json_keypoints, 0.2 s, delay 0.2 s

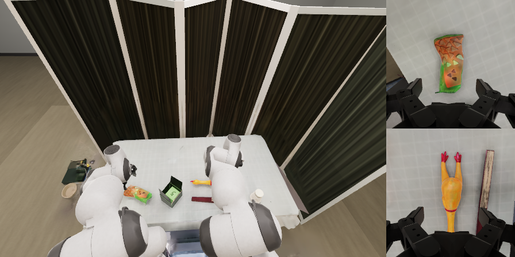R 438 -178 201, 0 0 -100, -100 0 0, 85. L 342 402 200, 0 0 -100, 94 -34 0, 85. Camera -107 33 1150, 70 0 -72, 2 -100 3
{"right": {"points": [437.4, -178.5, 321.1, 490.3, -178.1, 201.3, 385.6, -178.3, 200.8]}, "left": {"points": [342.2, 402.6, 319.6, 391.2, 384.4, 199.6, 293.0, 420.2, 199.6]}}

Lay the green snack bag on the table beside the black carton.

{"done": true}
